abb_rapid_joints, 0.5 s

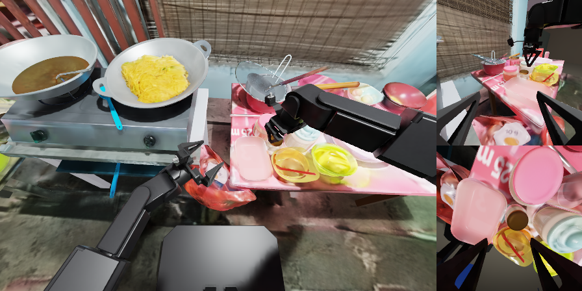R joints -49 38 71 -93 -60 -21 83, 537 -190 21, 1 0 -100, 51 -86 0, 74. L joints -7 -15 -17 92 8 -33 9, 465 46 21, 65 -76 0, -76 -65 1, 100. Torso joints 80. Base. Camera 218 27 491, 51 -1 -86, 0 -100 1
T_ROB_R: MoveAbsJ [-48.8,38.0,71.3,-93.4,-60.3,-20.9,82.7], vmax, fine, tool0;
T_ROB_R: g_MoveTo 73.5;
T_ROB_L: MoveAbsJ [-6.5,-15.0,-16.6,92.4,8.0,-32.7,9.2], vmax, fine, tool0;
T_ROB_L: g_MoveTo 99.6;
Set_torso [80.0];
Set_base [0.0,0.0,0.0];

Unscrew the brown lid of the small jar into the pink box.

T_ROB_R: MoveAbsJ [-51.9,37.7,77.2,-85.1,-65.0,-17.0,74.8], vmax, fine, tool0;
T_ROB_R: g_MoveTo 74.3;
T_ROB_L: MoveAbsJ [7.2,-9.7,-19.4,76.3,5.1,-32.7,12.4], vmax, fine, tool0;
T_ROB_L: g_MoveTo 99.3;
Set_base [0.2,-0.1,0.0];
